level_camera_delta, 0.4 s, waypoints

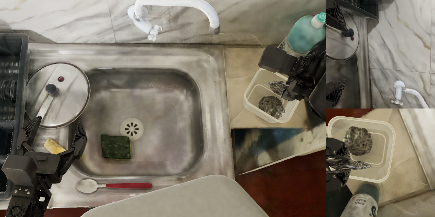R 384 772 321, 11 96 26, 39 -29 88, 18. L -222 723 214, 11 30 95, 99 0 -11, 92. Camera 992, 4 95 31, 100 -4 0

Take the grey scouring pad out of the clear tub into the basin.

R500457500501501500493
